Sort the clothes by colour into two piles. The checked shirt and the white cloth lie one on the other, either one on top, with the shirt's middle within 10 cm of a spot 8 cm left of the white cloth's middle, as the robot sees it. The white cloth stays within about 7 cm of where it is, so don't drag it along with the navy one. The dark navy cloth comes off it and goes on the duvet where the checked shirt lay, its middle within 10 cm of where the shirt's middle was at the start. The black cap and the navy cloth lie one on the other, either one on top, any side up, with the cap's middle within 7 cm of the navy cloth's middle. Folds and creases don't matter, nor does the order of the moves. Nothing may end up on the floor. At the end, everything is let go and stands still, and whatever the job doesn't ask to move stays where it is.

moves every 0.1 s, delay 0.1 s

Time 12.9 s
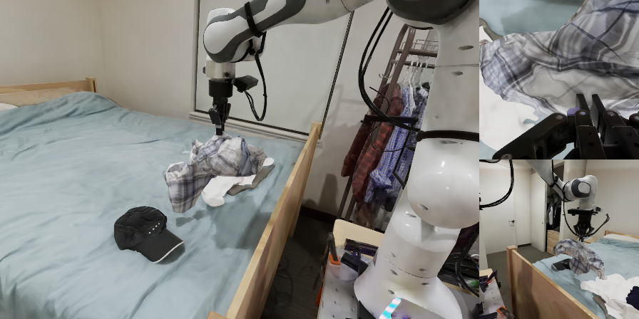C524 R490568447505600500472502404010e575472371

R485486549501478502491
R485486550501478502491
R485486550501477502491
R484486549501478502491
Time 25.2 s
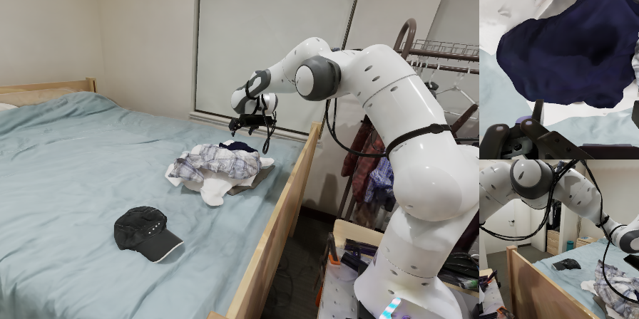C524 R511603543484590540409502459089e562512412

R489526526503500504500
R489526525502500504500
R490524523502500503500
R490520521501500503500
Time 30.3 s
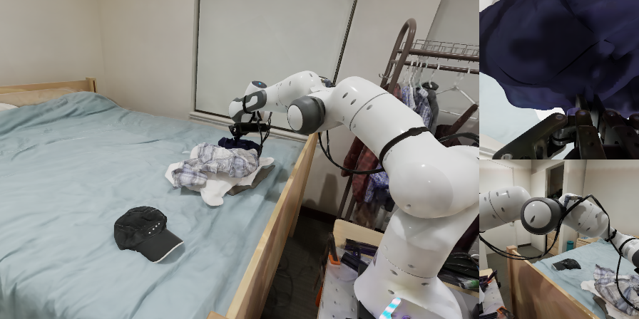C524 R507610558480588544409499459010e563534421

R506419477
R507414473
R507433474
R509432473
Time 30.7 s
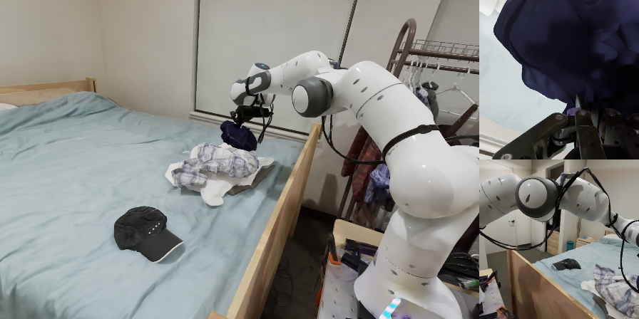C524 R507591556479588544409499459009e564521418

R512430472
R513422472
R513413470
R511432474
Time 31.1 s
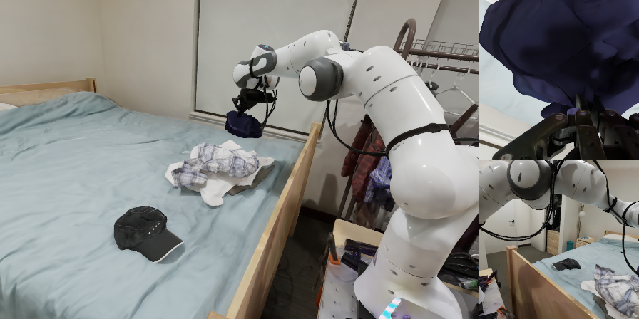C524 R508574552480588543409499458009e565510414

R509454478
R507477483
R506490487
R505492489
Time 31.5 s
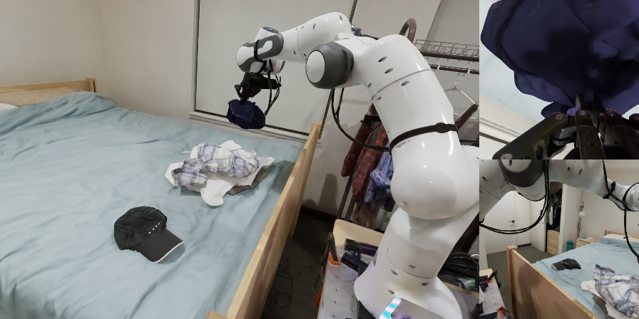C524 R509562549480588542409499458009e567503410

R504490490
R504491492
R504497494
R504504497
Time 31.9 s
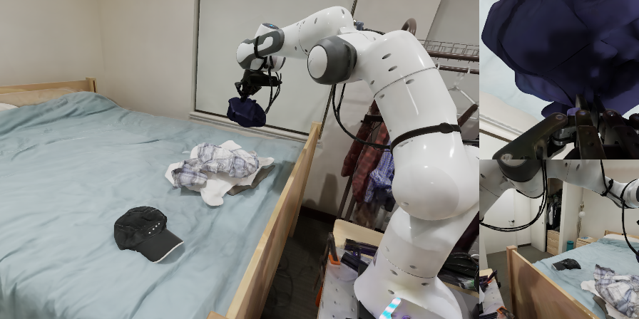C524 R510558547480588543409500458009e567500408

R503508500
R501508502
R499505502
R498501503
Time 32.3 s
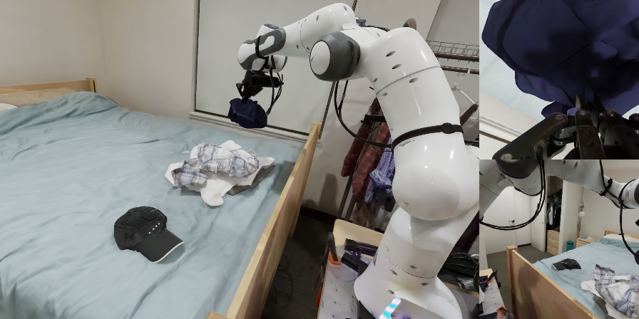C524 R511559545481588543409500458009e567498407

R497499503
R497499503
R497499503
R498499503
R498499503
R498499503
R499500503
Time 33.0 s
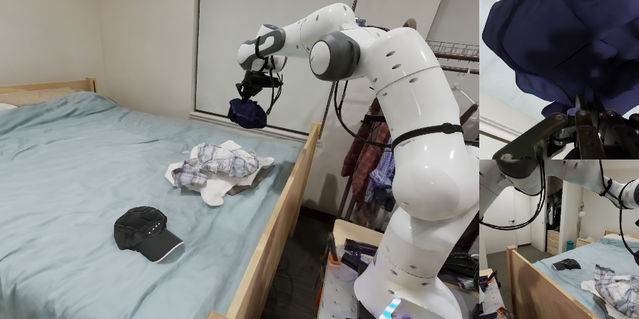C524 R511559545481588543409500458009e567498407

R499501502
R500502502
R500502501
hold
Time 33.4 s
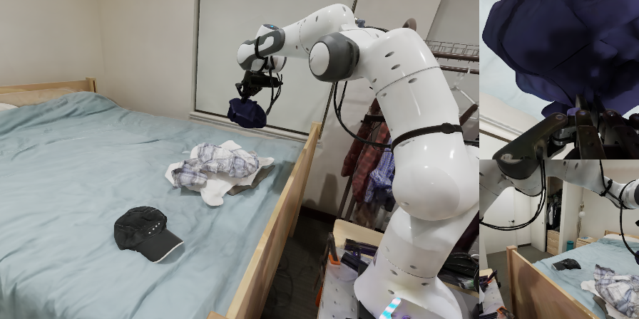C524 R510559546481588543409500458009e567499407

hold
hold
hold
hold
hold
